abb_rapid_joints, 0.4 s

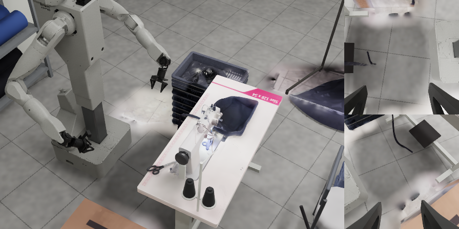R joints 29 -47 -8 86 -11 2 55, 371 -473 56, 40 59 -70, 83 -57 0, 47. L joints 13 43 -36 -90 -7 12 66, 483 179 82, -2 -57 -82, -100 3 0, 72. Torso joints -170. Base. Camera 1670 -1784 2166, -33 61 -72, 88 48 0
T_ROB_R: MoveAbsJ [28.8,-46.9,-8.5,85.9,-11.1,2.2,55.1], vmax, fine, tool0;
T_ROB_R: g_MoveTo 47.0;
T_ROB_L: MoveAbsJ [12.8,42.9,-35.9,-90.1,-7.3,12.2,65.6], vmax, fine, tool0;
T_ROB_L: g_MoveTo 71.6;
Set_torso [-170.0];
Set_base [0.0,0.0,0.0];

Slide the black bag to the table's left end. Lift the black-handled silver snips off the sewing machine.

T_ROB_R: g_MoveTo 46.4;
T_ROB_L: g_MoveTo 71.0;
Set_base [20.5,2.9,0.0];
